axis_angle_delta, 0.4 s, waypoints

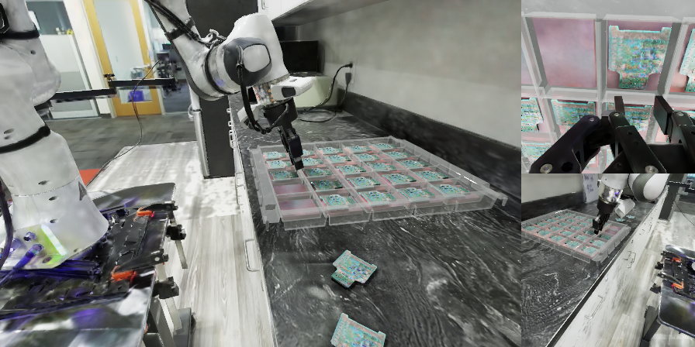R 542 49 49, 28 -11 -95, 8 99 -9, 36. Camera 334 -521 324, 17 88 -45, 98 -21 -3

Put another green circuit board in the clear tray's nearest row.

position: -1.5 -6.6 2.3; rotation: 0.04 0.10 -0.99 27.1; gripper: 5.5
